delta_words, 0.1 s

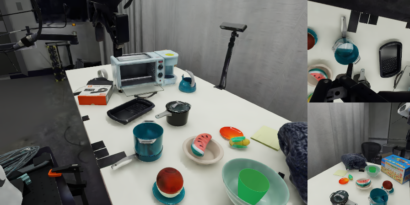R -117 104 485, -11 96 26, -62 -27 74, 88. Camera 519, 0 47 88, 100 0 0

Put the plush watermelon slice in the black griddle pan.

R right 9 down 8 away 2 ccw 1 close 10
